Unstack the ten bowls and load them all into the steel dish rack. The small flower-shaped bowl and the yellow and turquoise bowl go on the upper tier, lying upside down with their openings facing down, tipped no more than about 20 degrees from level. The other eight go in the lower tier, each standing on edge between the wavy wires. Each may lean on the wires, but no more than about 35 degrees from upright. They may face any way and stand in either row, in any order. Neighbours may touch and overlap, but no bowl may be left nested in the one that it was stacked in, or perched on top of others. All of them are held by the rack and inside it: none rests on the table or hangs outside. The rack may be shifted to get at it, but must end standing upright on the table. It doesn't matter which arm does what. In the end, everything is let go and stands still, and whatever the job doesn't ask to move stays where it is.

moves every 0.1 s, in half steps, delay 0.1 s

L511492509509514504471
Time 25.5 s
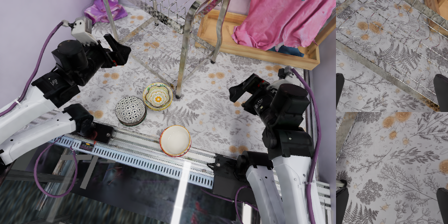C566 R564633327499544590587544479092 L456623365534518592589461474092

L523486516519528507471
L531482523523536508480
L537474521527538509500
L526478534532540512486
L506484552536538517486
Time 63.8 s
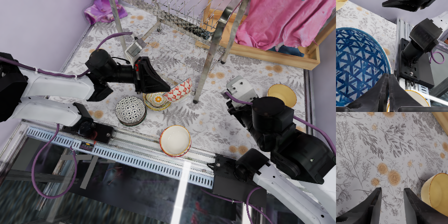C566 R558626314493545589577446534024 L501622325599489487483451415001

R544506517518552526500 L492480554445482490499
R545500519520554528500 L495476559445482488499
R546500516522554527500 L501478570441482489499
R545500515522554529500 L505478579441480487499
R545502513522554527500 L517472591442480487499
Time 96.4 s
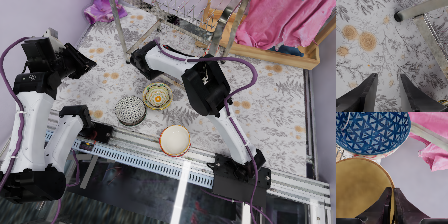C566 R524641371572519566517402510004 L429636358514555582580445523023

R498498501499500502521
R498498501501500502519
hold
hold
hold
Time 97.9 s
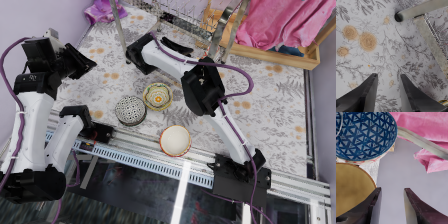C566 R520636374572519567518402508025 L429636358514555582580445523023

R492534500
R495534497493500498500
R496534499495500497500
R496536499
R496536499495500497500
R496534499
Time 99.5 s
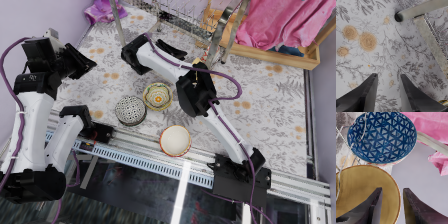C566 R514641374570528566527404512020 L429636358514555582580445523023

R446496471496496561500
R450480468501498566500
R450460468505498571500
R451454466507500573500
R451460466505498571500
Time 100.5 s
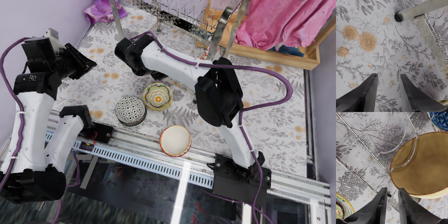C566 R502646358539569561576439522013 L429636358514555582580445523023

R461474469503500572500
R457472472503498572500
R455472473503498572500
R456472475503498572500
R459470478503500572500
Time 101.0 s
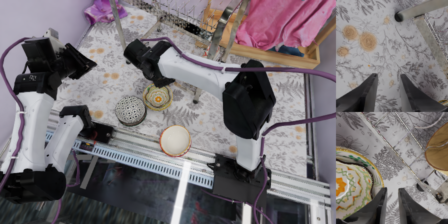C566 R500648347514581556591467524013 L429636358514555582580445523023

R462468481503500572500
R464466483503500572500
R468464482503500572500
R470462481503498570500
R470458496505498557500
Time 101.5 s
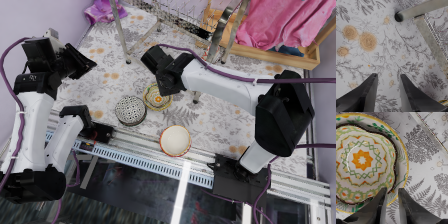C566 R499650338489585551597499523013 L429636358514555582580445523023

R471448508508498554500
R475444513511498555500
R488454516509500547500
R494458522508500537500
R489458530510500530500
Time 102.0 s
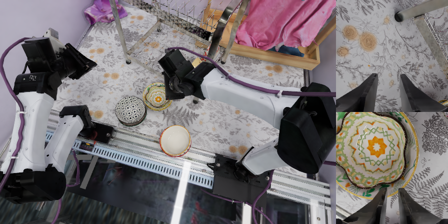C566 R500649334471582549595522521013 L429636358514555582580445523023

R491468527511500524500
R498474523510500520500
R501472525510502520500
R497464528512502520500
R493460527514500519500
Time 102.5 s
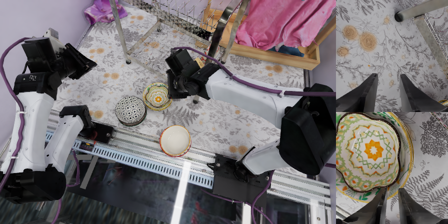C566 R502651336467582548595527518013 L429636358514555582580445523023

R490458524515498517500
R487458522515498517500
R489458522514498515500
R489458522514498515500
R491462519513498511500
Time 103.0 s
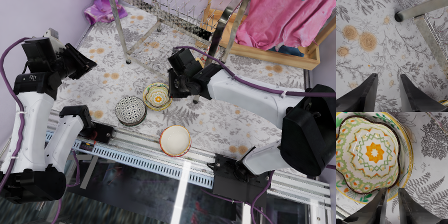C566 R502649337465580549594530518013 L429636358514555582580445523023

R494474514510498508500
R496490507
hold
R502504499
R501506498
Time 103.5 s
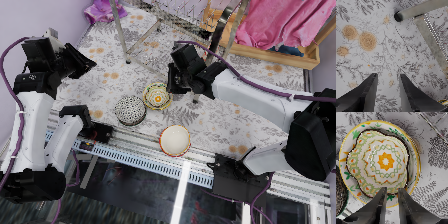C566 R500645339460575553592534520013 L429636358514555582580445523023

R501506498
R501506498
R501506498
R501506498
R501506498
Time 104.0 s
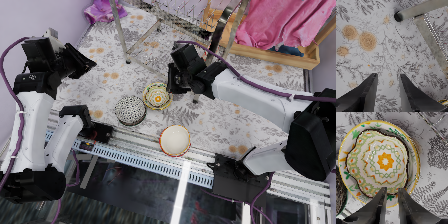C566 R501645339460575553592534521013 L429636358514555582580445523023

R501506498
R502504499
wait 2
R498506517505502503500
R496508532510502506500
R495508535512502505500
R500516531509502504500
R502520522507502502500
R506522515
R506522515504504499500
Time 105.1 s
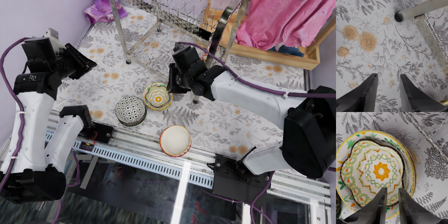C566 R501648342460572556591534521013 L429636358514555582580445523023

R506518513
R502510514
R501506512
R499508511
R497512511
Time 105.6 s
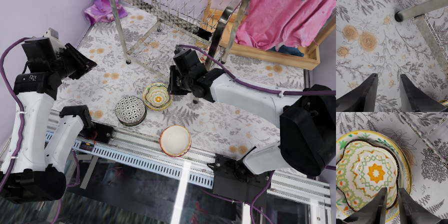C566 R501650342460572556592534521013 L429636358514555582580445523023

R494518510
R496516507502502501500
R496510507
R496504507
R496500509
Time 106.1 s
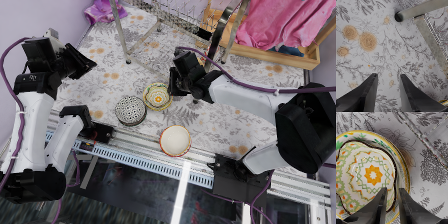C566 R501653342460572556592534521013 L429636358514555582580445523023

R496500507
R498502507
R497502505
R499504502
hold
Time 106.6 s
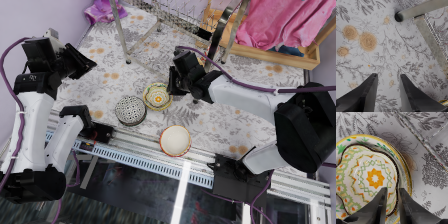C566 R501653343459571557591535522013 L429636358514555582580445523023

hold
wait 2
R503500503
R508500508
R503504510502502501500
R496506509
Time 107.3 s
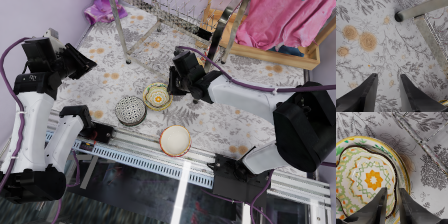C566 R501653344460571558592534521013 L429636358514555582580445523023

R494512508
R491516506
R492522500
R491524498
R493524496500500500500
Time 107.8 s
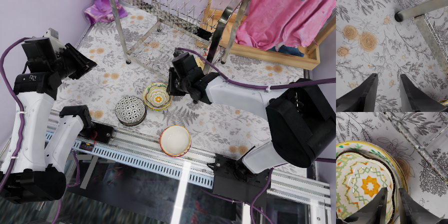C566 R500656345460570559592534521013 L429636358514555582580445523023

R496526493
R500520494
R505516495
R505512495495502497500
R505512495495502495500
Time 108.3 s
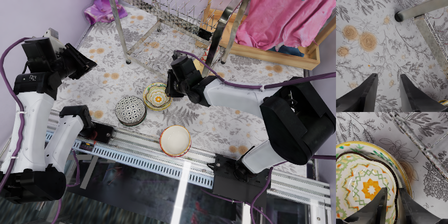C566 R499658345459569560591535522013 L429636358514555582580445523023

R507512494495502495488
R507512494495500495488
R505510495495500495494
R502506493
R503506495
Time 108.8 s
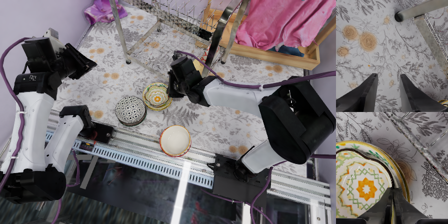C566 R499659345460569560591535521002 L429636358514555582580445523023

R503506495
R503506495
R503504495
R503504495
R503504495
R504502493
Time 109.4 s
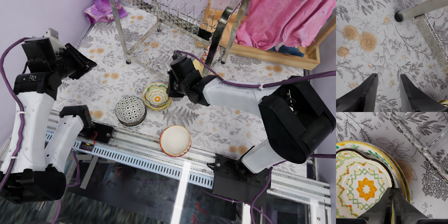C566 R499659345460570559592535520002 L429636358514555582580445523023

R508498490495500497499
R509488487495498495499
R512480484492498494499
R509450494498500499499
R504422501503500503499
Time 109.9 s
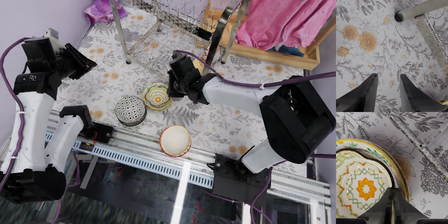C566 R500658344462573557592533519002 L429636358514555582580445523023

R499424504508498506499
R492426510513498509499
R486432516516498512499
R482436519518498514499
R479436522519498516499
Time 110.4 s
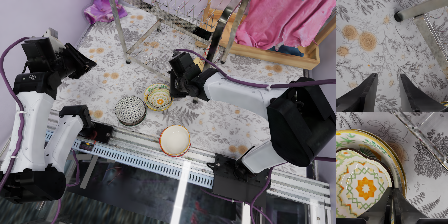C566 R502657341466578552594530517002 L429636358514555582580445523023

R480436524519498516499
R480440524519498516499
R481450522516498512499
R484468519511498509499
R488484516508498506499
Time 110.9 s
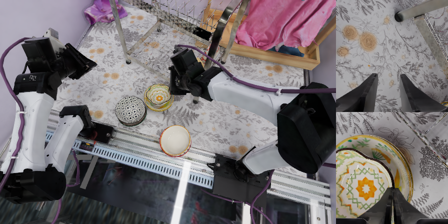C566 R501650342463574556593532519002 L429636358514555582580445523023

R491494511505500505499
R494498508
R497502505
R501504502
R502506499
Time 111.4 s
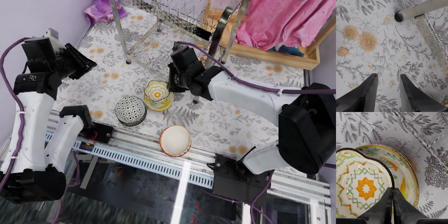C566 R500648344461571559592534521002 L429636358514555582580445523023

R501508498
R503508497
R503508497
R503508497
R501508498
R501508498
R501494498507504496499
R500478500519508493499
R495466497528508495499
R491454496534508497499
R494450493537508500499
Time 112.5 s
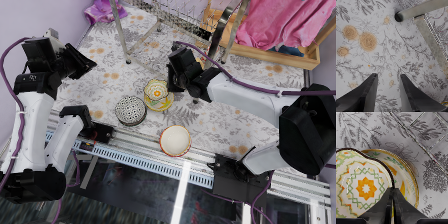C566 R499647344463568564593530521002 L429636358514555582580445523023

R499450498540508502499
R503454497540508503499 L525488493496508485520
R503456495541508505499 L550478486492516471520
R500454494543506507499 L571458480488526458534
R500450492544504509499 L585438477489530451521
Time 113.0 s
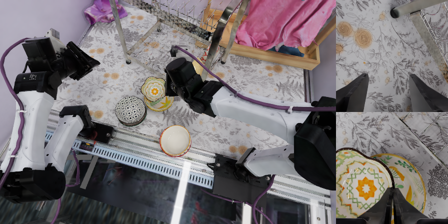C566 R497641342464554576593527525002 L431636358519556580578441522045

R501454498535504507499 L569438479493524460515
R501450496534500509499 L570432477493526458521
R498444492535498513499 L573430472490528457520
R501456489530498511499 L562440475491526465514
R496446485532494512499 L563436474490528463510
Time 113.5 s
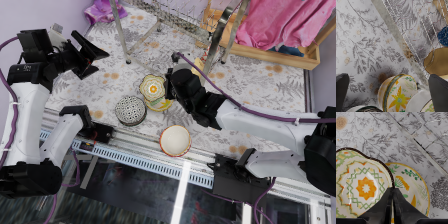C566 R497636339460538584591526532002 L441627356541553574565426517082

R492430486538490517499 L566432469489530459509
R494412485541486522499 L572420466487532454507
R494392485547480527499 L575412463487536452500
R490374486548476530499 L572408462487536452500
R489368484550472532499 L570404460486538450500
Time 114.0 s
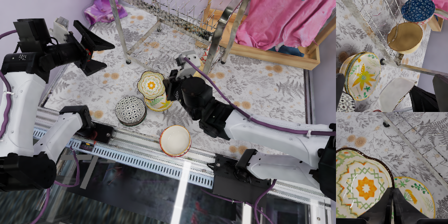C566 R496626336452518586586528543002 L451618354562546563550414514090

R493370483550472532499 L566402459489538451500
R500374485550474532499 L561398458489540451500
R501374481550474530499 L557394458489540451500
R500370477550472530499 L552390455489542453500
R502368470552472529499 L545388452489542453500
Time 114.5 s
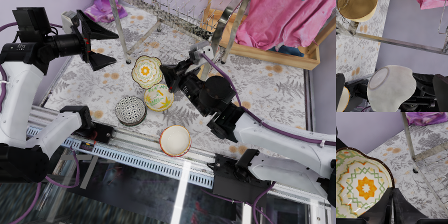C566 R496606335440487579574529561002 L460605350582533546528405516090

R504368468552472529499 L541386452488544456500
R506368463554472531499 L535384453486542458500
R508366462554472531499 L531382454488542462500
R516372481552476529499 L545390446487542468500
R521380501545480527499 L561398436489544474500
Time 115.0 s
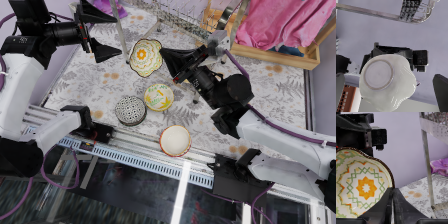C566 R497586332435457563560521577002 L467590346595514527509403521090

R516406504532484520499 L549422445493534481500
R509434494521488515499 L525444464497520488500
R499460482513490509499 L505462486500506494500
R498474484508492506499 L500472492
R498480492505494505499 L500476492
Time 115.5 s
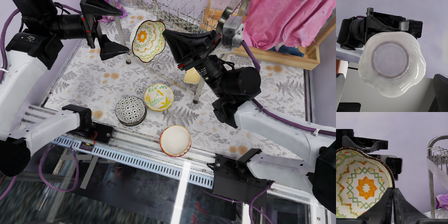C566 R500576334435443551554514583002 L474582339599507510504403525090

R498482494504496505499 L499478490
R499486498 L499482490
R500492500 L500490492
L500498494
R499502502
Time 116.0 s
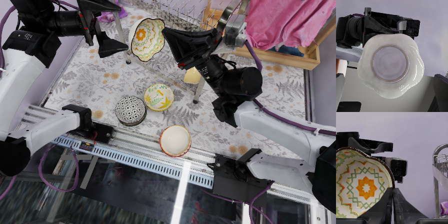C566 R499573332435441548551513585002 L474579338599505509503403524090

R499504504
R499502502
R501502502
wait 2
L514502506496492499500
L528500511496484499500
L540498495496488499500
L539498485498492499500
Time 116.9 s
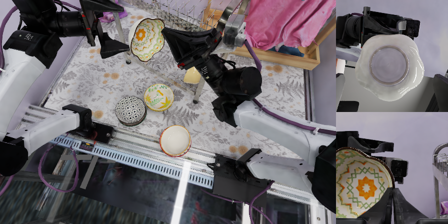C566 R499573333435441548551513585002 L476579337599506509503403526090

L531498483499494498500
L516502498500492500500
L509506510498490501500
L511506518498486501500
L516504514498484501500
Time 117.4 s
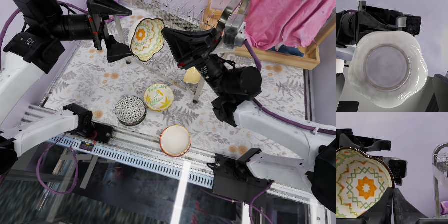C566 R499573333435441548551513585002 L480577334599505509503403525090

L520502505498488501500
L519502503498490501500
L516500504500492500500
L515498500499494498500
L514496496
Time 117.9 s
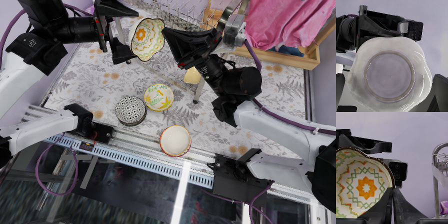C566 R499573333436441548551513585002 L484578333599506511503404526090

L513496494501498498500
L511496495
L508496500
L504496501
L503496503
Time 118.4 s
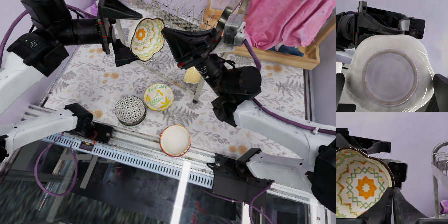C566 R499573333435441549552513585002 L486578331599506510503404527090

L502496506
L501496504
L501496504
L501496502502498499495
L501496502502498499495
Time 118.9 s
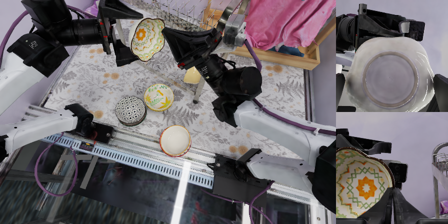C566 R499573333436441549552513585002 L486578331599506512503404527090

L501498502502500499490
L500498500502500499490
L500498500502500499495
L500498500502500499495
L500498500502500499495
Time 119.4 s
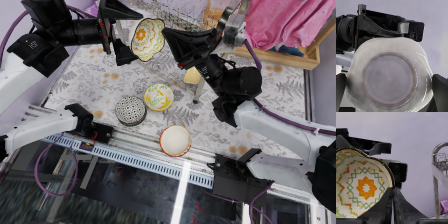C566 R499573333435441549552513585002 L486578331599506512503404527087

L500498500502500499505
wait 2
R500500500500500500523 L500498500502500499490
R500500500500500500523
R500502500499500498520
R499504502
R495508504
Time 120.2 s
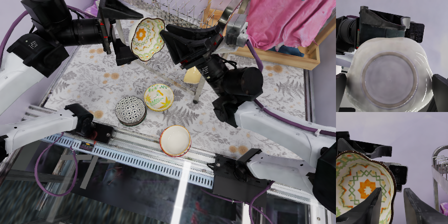C566 R500572332436440548552513585024 L486578331599506512503404527087

R495510505
R495510505
R499512502
R501514498495498495500
R517516485495496495500
R530520473495494495500
R552530463495496495500
R564548460492496494500
